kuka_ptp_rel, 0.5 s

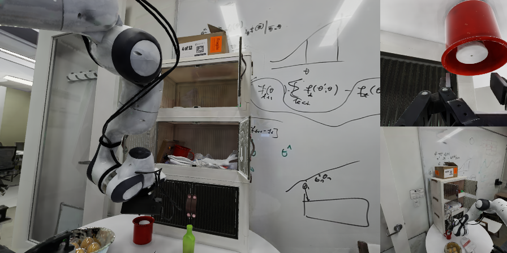R joints -22 72 25 -104 -8 203 -39, 684 85 117, 56 27 -78, -44 90 -1, 52. Camera 3 -410 423, 91 41 8, 41 -91 4

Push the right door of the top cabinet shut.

PTP_REL {A1 -5.99, A2 -17.65, A3 2.69, A4 -9.90, A5 3.06, A6 -7.35, A7 4.45}
GRIP(52.2)
